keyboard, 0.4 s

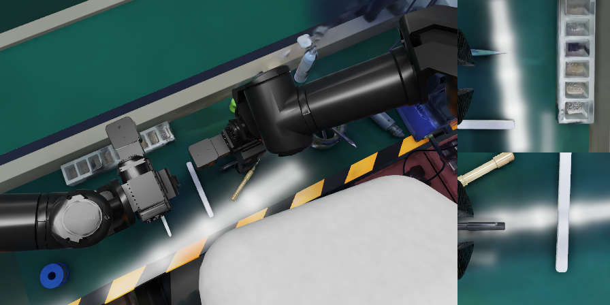R 14 827 177, -15 99 -7, -46 -1 89, 26. L -149 753 97, -7 98 16, 91 0 42, 23. Camera 846, 0 97 23, 100 0 0

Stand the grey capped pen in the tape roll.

R> f1 s1 x26
